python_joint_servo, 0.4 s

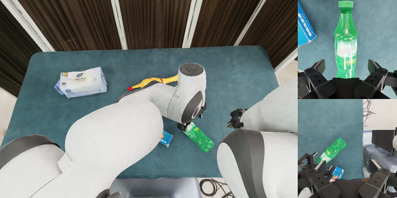R joints -1 -41 -1 -153 0 113 45, 335 -259 306, 1 1 -100, -100 2 -1, 85. L joints -31 29 -9 -107 -14 133 -117, 456 -184 102, -19 -17 -97, 68 -74 0, 85. Camera 208 -25 866, 43 4 -90, 3 -100 -3
right.servo_j([-0.014, -0.709, -0.014, -2.668, -0.003, 1.975, 0.785])
right.gripper.move(0.085)
left.servo_j([-0.546, 0.504, -0.158, -1.869, -0.250, 2.315, -2.041])
left.gripper.move(0.085)

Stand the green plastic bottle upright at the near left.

left.servo_j([-0.571, 0.593, -0.156, -1.854, -0.254, 2.392, -2.044])
